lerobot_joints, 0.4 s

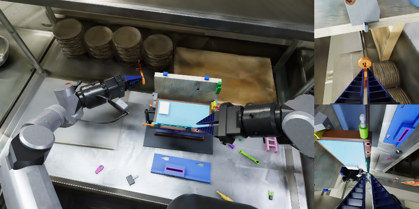R joints -68 -61 35 -101 73 -68 -138, 411 -24 216, 12 69 -72, -97 -6 -22, 13. L joints -75 64 -100 -50 -135 57 -45, 605 219 159, 60 -80 -11, 3 16 -99, 8. Camera 95 54 851, 50 10 -86, 19 -98 0
{"right_j1.pos": -67.8, "right_j2.pos": -60.9, "right_j3.pos": 34.6, "right_j4.pos": -101.1, "right_j5.pos": 73.1, "right_j6.pos": -68.0, "right_j7.pos": -138.0, "right_grip.pos": 13, "left_j1.pos": -74.5, "left_j2.pos": 63.6, "left_j3.pos": -100.3, "left_j4.pos": -50.4, "left_j5.pos": -134.9, "left_j6.pos": 56.6, "left_j7.pos": -44.9, "left_grip.pos": 8}

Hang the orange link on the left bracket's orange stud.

{"right_j1.pos": -67.8, "right_j2.pos": -60.9, "right_j3.pos": 34.6, "right_j4.pos": -101.1, "right_j5.pos": 73.1, "right_j6.pos": -68.0, "right_j7.pos": -138.0, "right_grip.pos": 12, "left_j1.pos": -71.7, "left_j2.pos": 60.6, "left_j3.pos": -102.4, "left_j4.pos": -46.4, "left_j5.pos": -139.2, "left_j6.pos": 76.0, "left_j7.pos": -49.6, "left_grip.pos": 0}
